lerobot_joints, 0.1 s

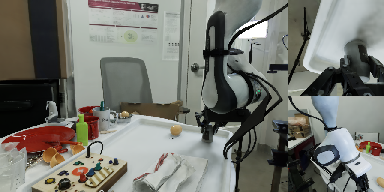R joints -11 49 -10 -139 31 208 22, 400 -290 49, 16 -41 -90, 93 37 0, 39. Camera 351 487 328, 38 -90 -18, -92 -39 1
{"j1.pos": -10.6, "j2.pos": 48.9, "j3.pos": -10.3, "j4.pos": -139.0, "j5.pos": 31.0, "j6.pos": 207.8, "j7.pos": 22.2, "grip.pos": 44}

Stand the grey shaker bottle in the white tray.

{"j1.pos": -10.6, "j2.pos": 48.6, "j3.pos": -10.3, "j4.pos": -139.2, "j5.pos": 31.0, "j6.pos": 207.6, "j7.pos": 22.2, "grip.pos": 8}
